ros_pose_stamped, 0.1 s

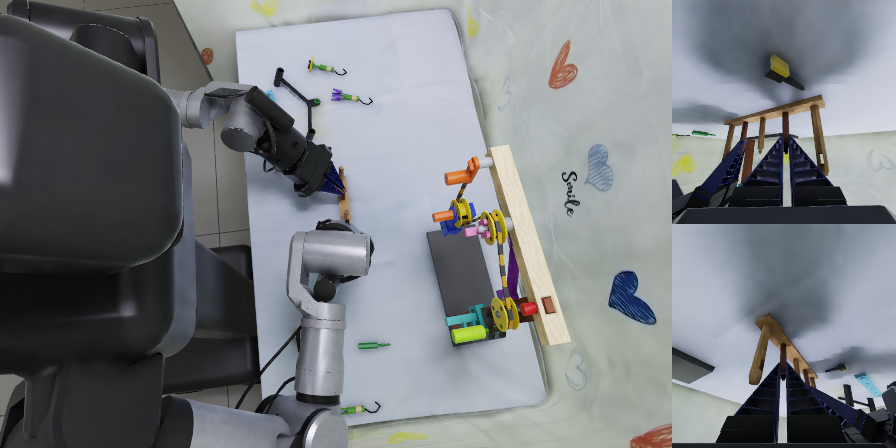R 307 64 55, 16 27 -95, -87 49 0, 9. L 303 166 53, 59 -33 -74, 49 87 0, 9. Camera 254 -169 970, 3 27 -96, 99 -12 0
right_pose: {position: {x: 0.3073, y: 0.0636, z: 0.0549}, orientation: {x: -0.497, y: 0.853, z: 0.079, w: 0.137}}
right_gripper: {position: 0.0094}
left_pose: {position: {x: 0.3031, y: 0.1655, z: 0.0533}, orientation: {x: 0.237, y: 0.901, z: -0.093, w: 0.350}}
left_gripper: {position: 0.0094}

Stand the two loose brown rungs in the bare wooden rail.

right_pose: {position: {x: 0.3074, y: 0.0637, z: 0.0549}, orientation: {x: -0.498, y: 0.853, z: 0.078, w: 0.137}}
right_gripper: {position: 0.0000}
left_pose: {position: {x: 0.3031, y: 0.1655, z: 0.0533}, orientation: {x: 0.238, y: 0.902, z: -0.094, w: 0.349}}
left_gripper: {position: 0.0000}
